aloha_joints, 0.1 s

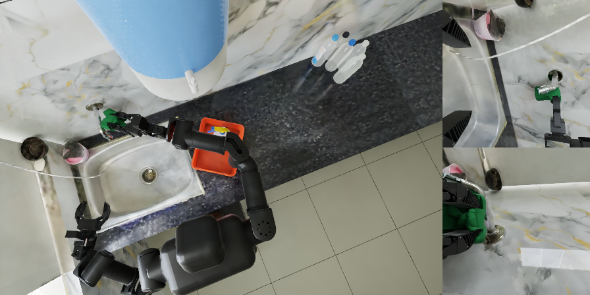R joints -86 -11 82 -69 -80 6 -2, 652 209 304, 58 82 -4, 82 -58 0, 32. L joints 18 19 59 -139 23 52 -61, 365 435 169, 89 -38 -26, -39 -92 0, 94. Camera 209 -124 1290, 16 -7 -99, -36 -93 1
[0.321, 0.325, 1.035, -2.417, 0.401, 0.908, -1.070, 1.00, -1.499, -0.196, 1.426, -1.213, -1.389, 0.097, -0.031, 0.34]

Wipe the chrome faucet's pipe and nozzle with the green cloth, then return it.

[0.321, 0.325, 1.035, -2.417, 0.401, 0.908, -1.070, 1.00, -1.499, -0.200, 1.426, -1.236, -1.392, 0.100, -0.044, 0.00]
